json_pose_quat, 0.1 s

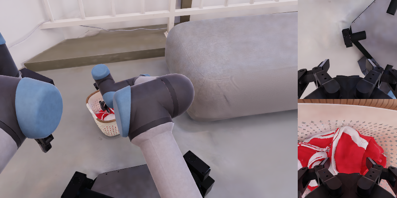R 792 39 81, 18 -17 -97, 35 -91 22, 85. L 324 252 491, -4 0 -100, -67 -75 2, 85. Camera -55 41 965, 69 -14 -71, -20 -98 0
{"right": {"position": [0.792, 0.039, 0.081], "rotation": [0.099, 0.975, 0.185, 0.073], "gripper": 0.085}, "left": {"position": [0.324, 0.252, 0.491], "rotation": [0.005, 0.934, -0.357, -0.017], "gripper": 0.085}}

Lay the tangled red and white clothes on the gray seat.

{"right": {"position": [0.792, 0.038, 0.078]}}
